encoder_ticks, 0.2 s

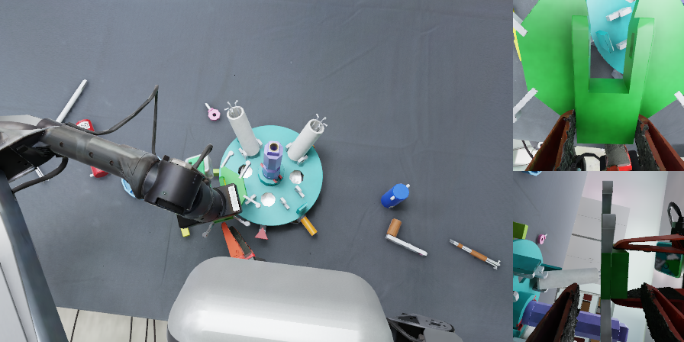R joints -28 166 -44 -144 -73 -44, 271 78 178, 83 55 -6, -6 20 98, 41. L joints -39 145 -40 11 81 -125, 300 104 189, 7 -19 -98, 32 -92 21, 38. Camera 159 23 1027, 26 3 -96, 10 -99 0
1730,3933,1545,409,1214,1549,41,1603,3701,1594,2173,2973,623,38

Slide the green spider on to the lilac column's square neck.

1752,3946,1531,421,1208,1557,42,1603,3701,1594,2173,2973,623,24
